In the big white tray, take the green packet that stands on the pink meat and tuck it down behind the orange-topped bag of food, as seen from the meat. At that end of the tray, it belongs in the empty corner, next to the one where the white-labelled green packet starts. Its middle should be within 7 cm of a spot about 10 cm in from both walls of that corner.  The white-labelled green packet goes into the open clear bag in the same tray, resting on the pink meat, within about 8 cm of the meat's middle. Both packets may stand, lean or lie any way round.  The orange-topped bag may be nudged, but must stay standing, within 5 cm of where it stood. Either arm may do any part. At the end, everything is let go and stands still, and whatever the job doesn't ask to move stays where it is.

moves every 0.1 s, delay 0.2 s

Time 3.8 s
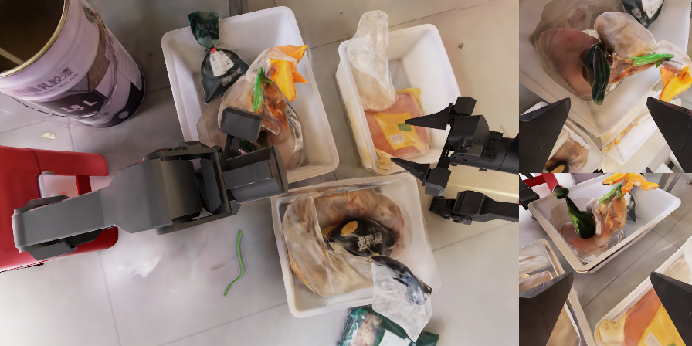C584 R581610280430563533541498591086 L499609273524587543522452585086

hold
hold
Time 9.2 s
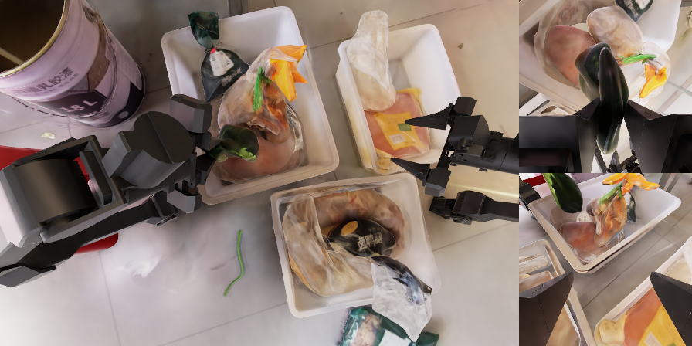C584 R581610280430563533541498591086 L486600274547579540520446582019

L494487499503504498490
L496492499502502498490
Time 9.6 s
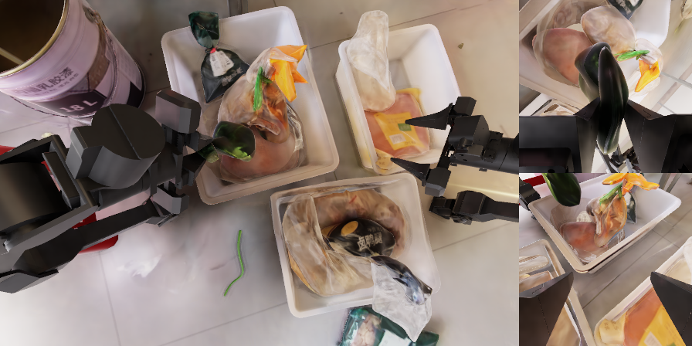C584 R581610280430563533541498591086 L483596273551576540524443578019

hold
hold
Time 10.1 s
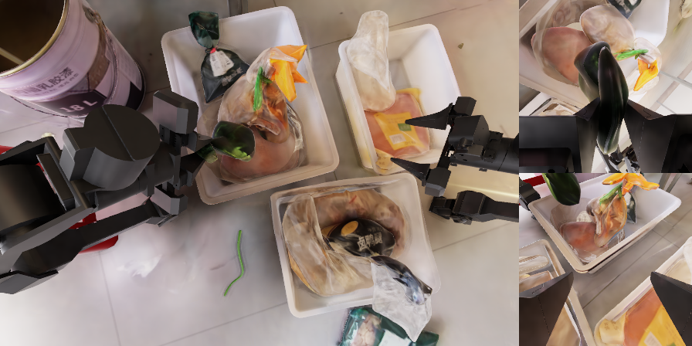C584 R581610280430563533541498591086 L483595273551576541523442578019

L501457567515485500490
L493453580517482501490
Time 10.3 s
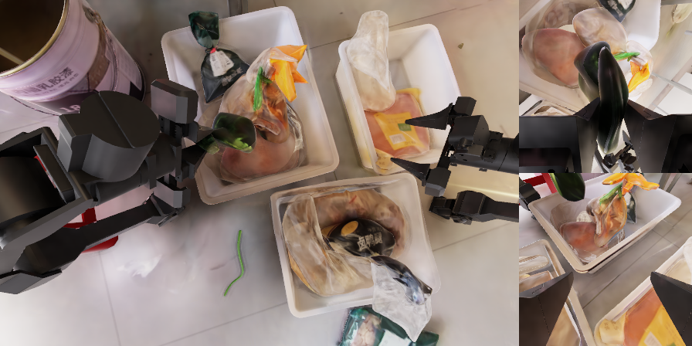C584 R581610280430563533541498591086 L485590282549573549517438576019

L482455584517480502490
L475460577515481503490
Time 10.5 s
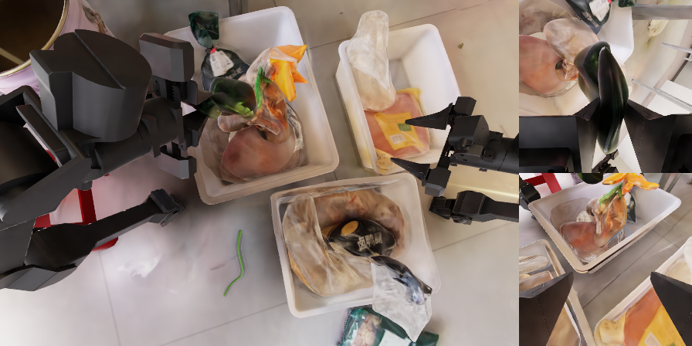C584 R581610280430563533541498591086 L484581298541566563509429570019

L473469562512484504490
L480482538507490503490
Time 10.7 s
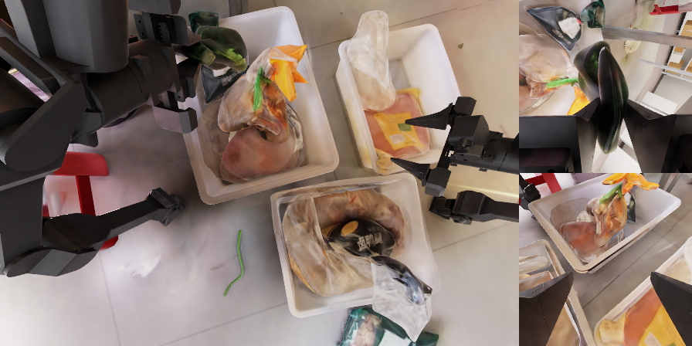C584 R581610280430563533541498591086 L479573314530560574501422562019

L491492516503496502490
L498498503
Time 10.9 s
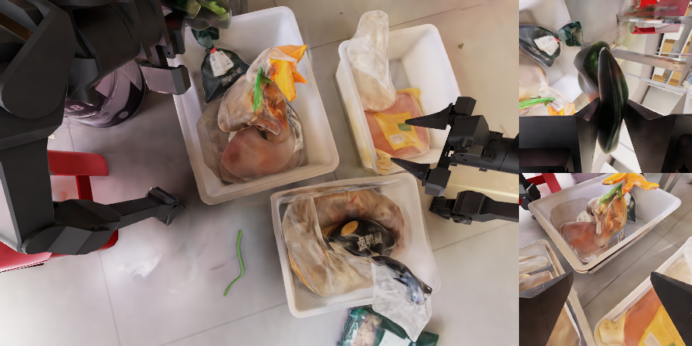C584 R581610280430563533541498591086 L475569323522556580498419558019

hold
hold
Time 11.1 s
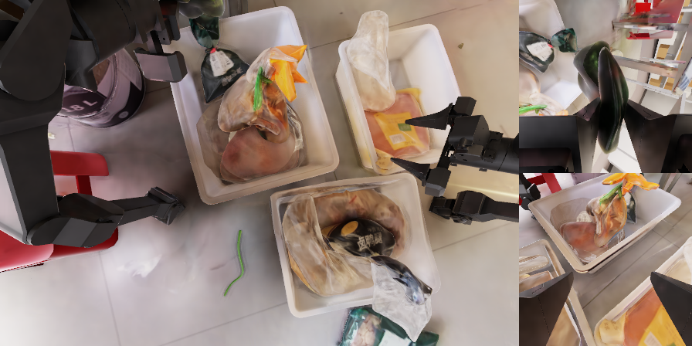C584 R581610280430563533541498591086 L474568324522556580498418558019

hold
L504504504499501500490
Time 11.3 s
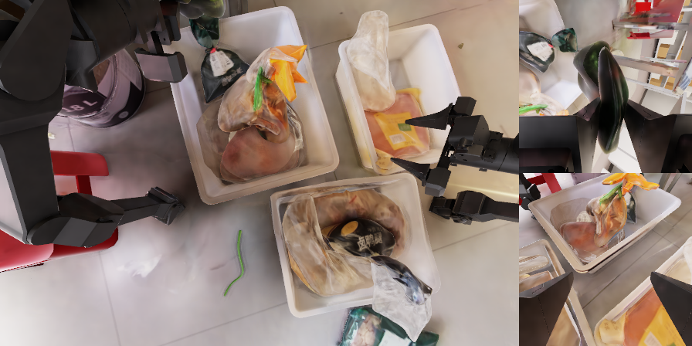C584 R581610280430563533541498591086 L475569324522556580498418558019

L516518515495506503490
L532539529489512506490
L544559539484516507490
L550573541481519507490
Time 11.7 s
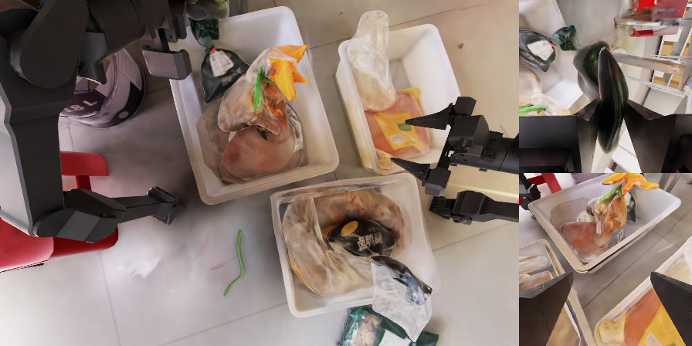C584 R581610280430563533541498591086 L480575330525562574506423563019

L549581538480520506490
L545583530480520504490
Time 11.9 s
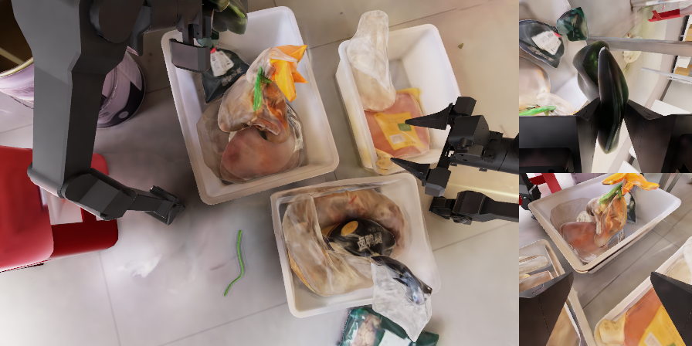C584 R581610280430563533541498591086 L487586336529570565515430569019

L537576522482517502490
L527560514486513501490
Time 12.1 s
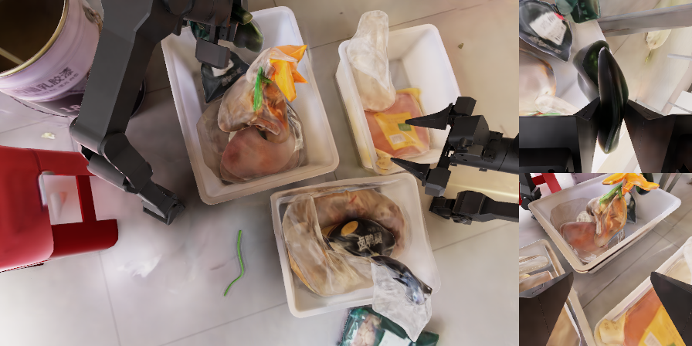C584 R581610280430563533541498591086 L499608345535582546530444577019

L517538507491508500490
L507514502497503500490
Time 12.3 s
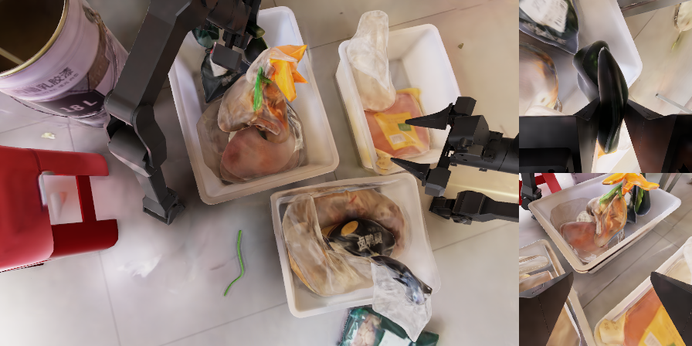C584 R581610280430563533541498591086 L504618347538586536536451579019

L501502500
hold
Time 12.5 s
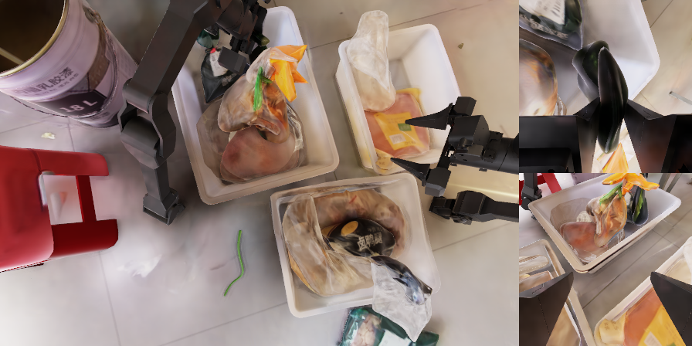C584 R581610280430563533541498591086 L506625349539587529540456580019

hold
hold
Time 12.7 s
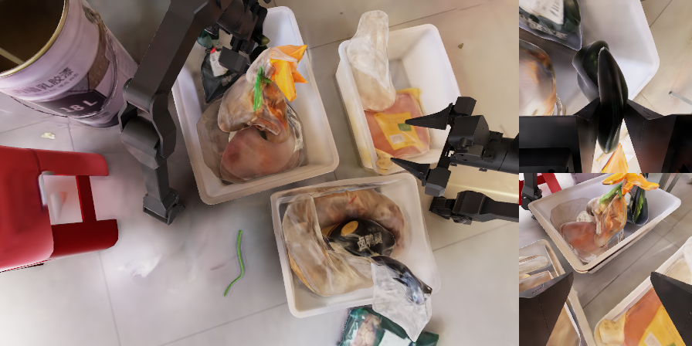C584 R581610280430563533541498591086 L506625349539587530540455580019

L502504499500507500490
L504509499500512501490
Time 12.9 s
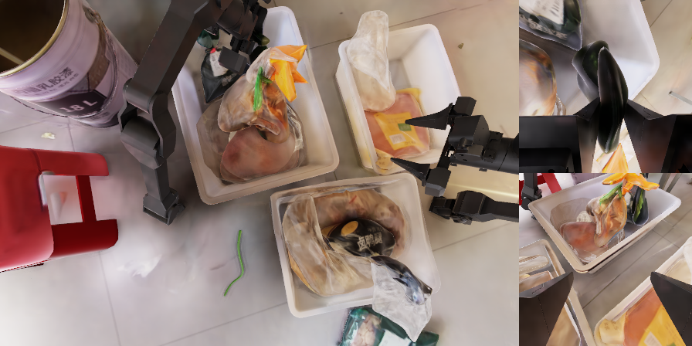C584 R581610280430563533541498591086 L506625349539587530540455580019

L503510500501512502490
L503510500501510501490
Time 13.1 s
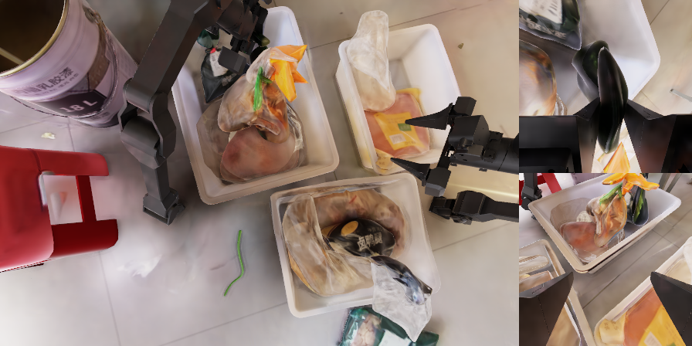C584 R581610280430563533541498591086 L507626349541587527547455576019

L502508499502510501490
L503509499502511501490
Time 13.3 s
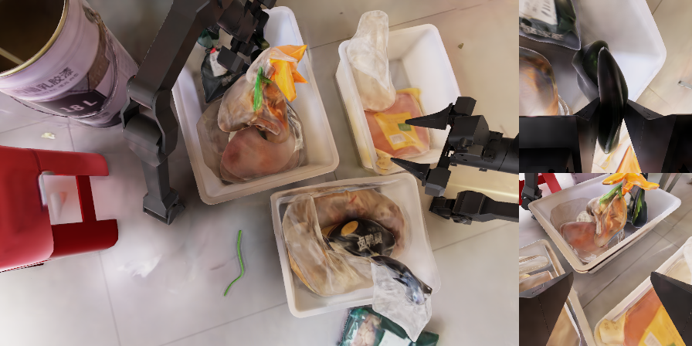C584 R581610280430563533541498591086 L507628348542588525552455573019

L503507499501509501490
L502506499501507500490
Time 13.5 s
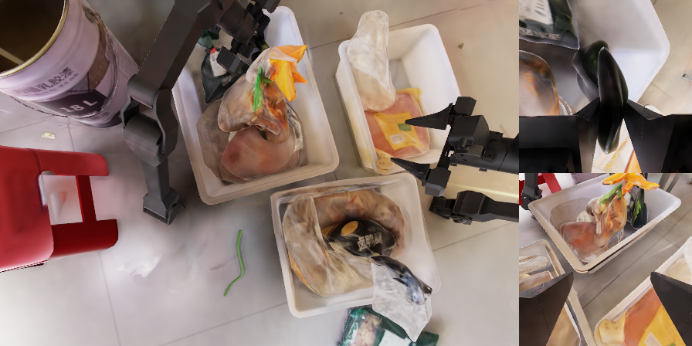C584 R581610280430563533541498591086 L508630348543587523558454568019

L502506499501507500490
L502506499501507501490
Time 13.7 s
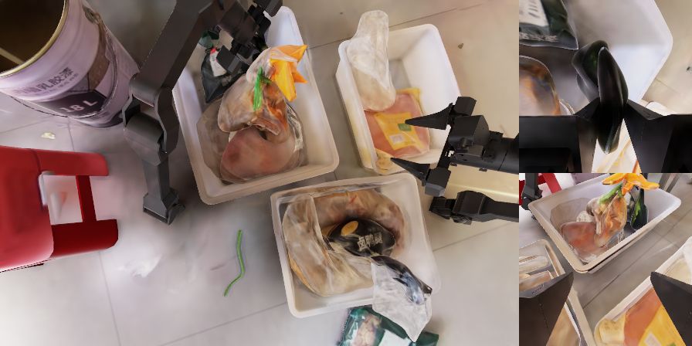C584 R581610280430563533541498591086 L509631348544587521561454565019

L501506500502506501490
L501505500502505500490
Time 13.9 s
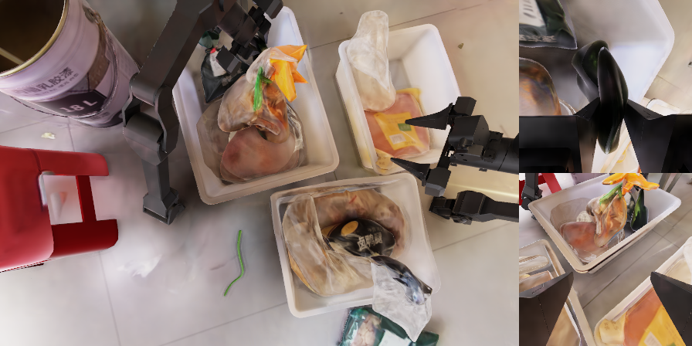C584 R581610280430563533541498591086 L509632348545587520563453562019

L501507500501505500490
L501508500501505501490
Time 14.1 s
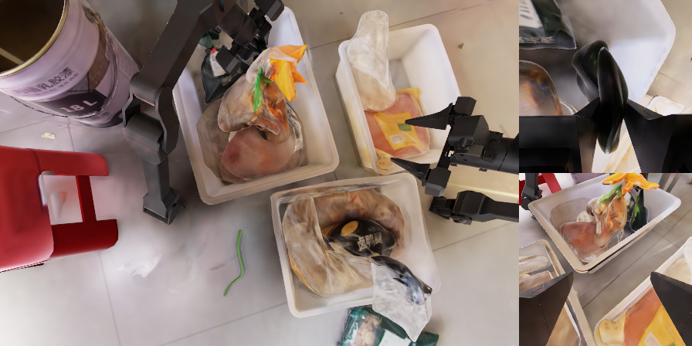C584 R581610280430563533541498591086 L509632348546586520566452558019

L501509500501505501490
L501508500501504501490
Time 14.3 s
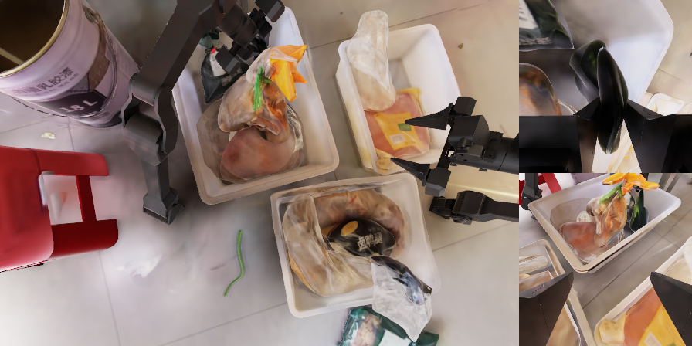C584 R581610280430563533541498591086 L510633348547586519568451555019

L500507500501504501490
L500507500501504501490
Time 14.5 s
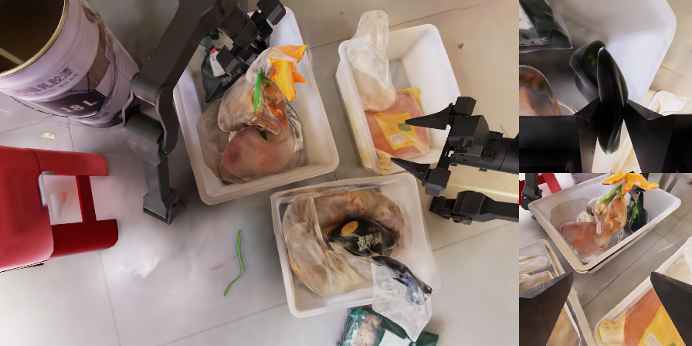C584 R581610280430563533541498591086 L510634348548586518569451553019

L500507500501504501490
L501507500502504501490
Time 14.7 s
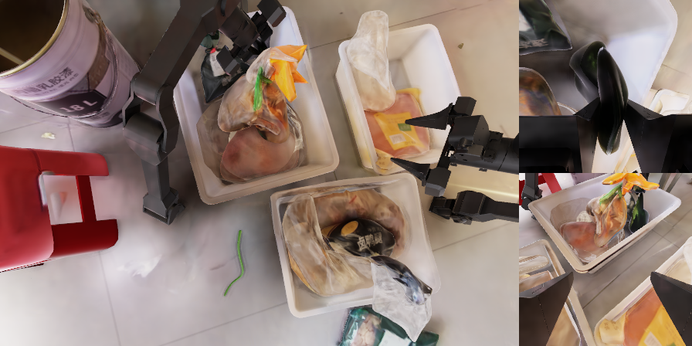C584 R581610280430563533541498591086 L510634348548586518571450550019

L502508499502505501490
L501507500500503501540
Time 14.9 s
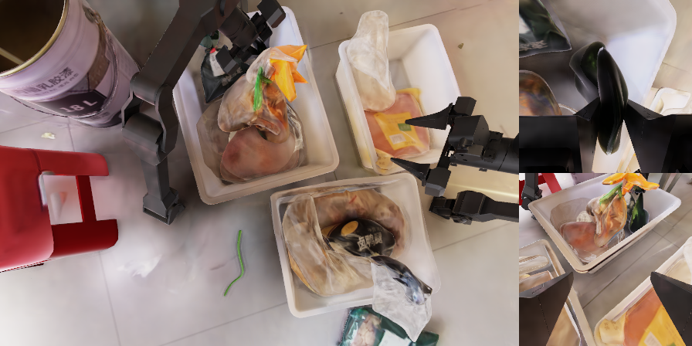C584 R581610280430563533541498591086 L510634348548586518572449547019

L501507500499501501540
L500506500499500501540
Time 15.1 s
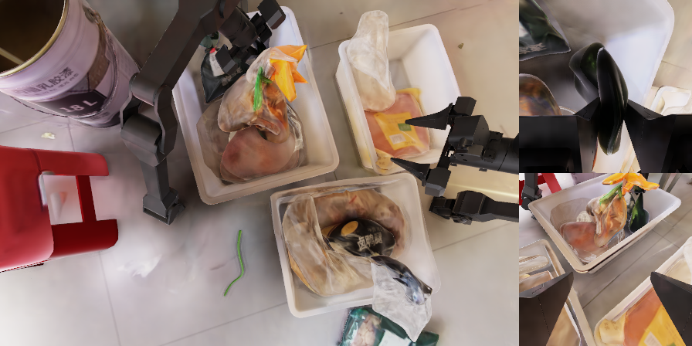C584 R581610280430563533541498591086 L510635348549585519573449545021

L500503499499500501540
L500501500500500500522
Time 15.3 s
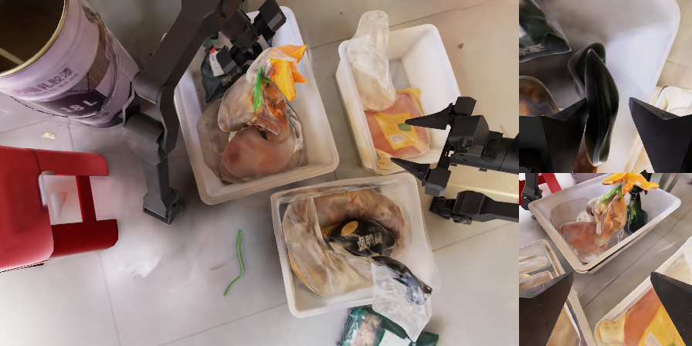C584 R581610280430563533541498591086 L510637348548586518574450544064

L500501499500500500512
L500502499
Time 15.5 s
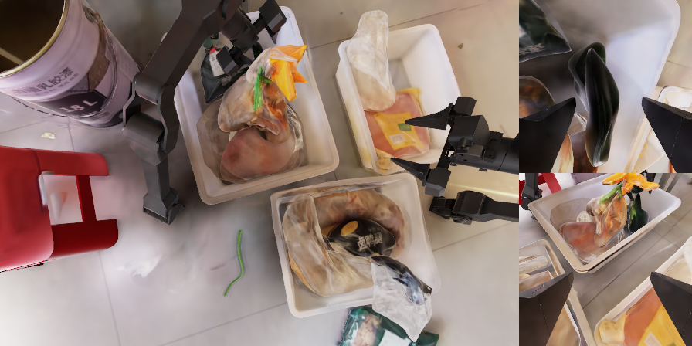C584 R581610280430563533541498591086 L510637348548586518574450545088

hold
hold
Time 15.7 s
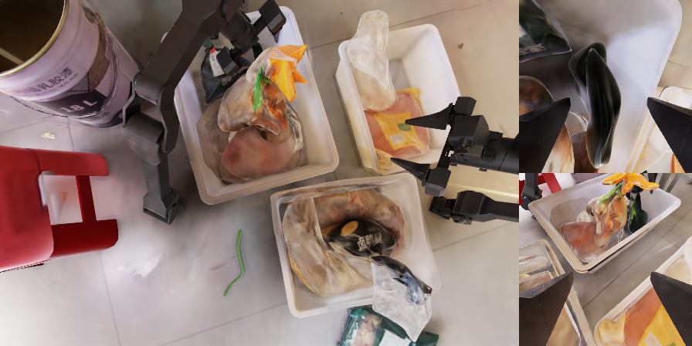C584 R581610280430563533541498591086 L510637348548586518574450545087

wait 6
L487485509505498502500
L463457523516496505500
L455448526519495505500
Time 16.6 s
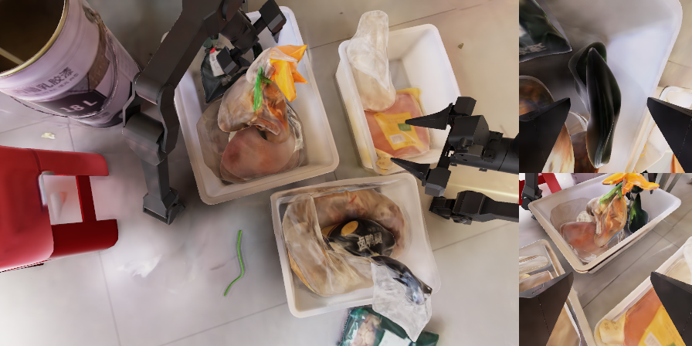C584 R581610280430563533541498591086 L510636348547586519574450544086

L473469514511497503500
L494493503
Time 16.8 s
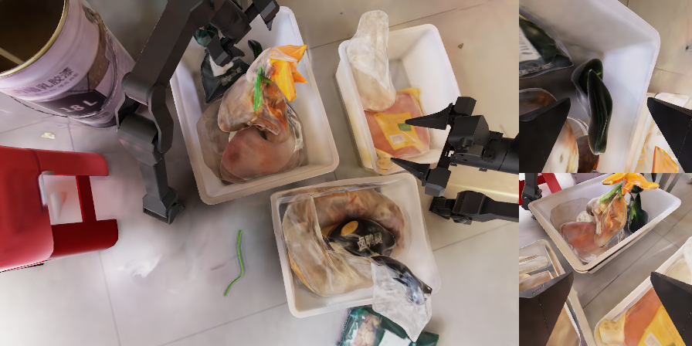C584 R581610280430563533541498591086 L499624355542584534575446539086

L502503499
hold
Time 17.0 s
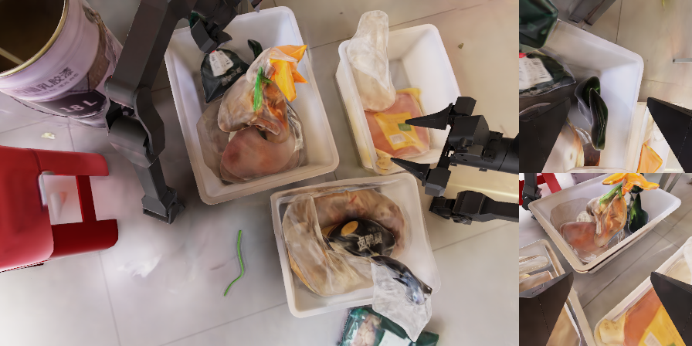C584 R581610280430563533541498591086 L498622355542584535575446538086

hold
hold
